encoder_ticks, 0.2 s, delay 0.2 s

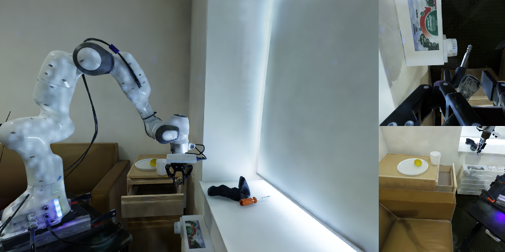R joints -59 24 29 -129 -13 150 -64, 478 -252 451, 4 8 -100, -65 76 3, 39. Camera -209 -852 852, 78 61 -12, 61 -79 0
1373,2317,2375,577,1904,3756,1325,39

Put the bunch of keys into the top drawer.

1431,2275,2387,497,1905,3824,1424,1
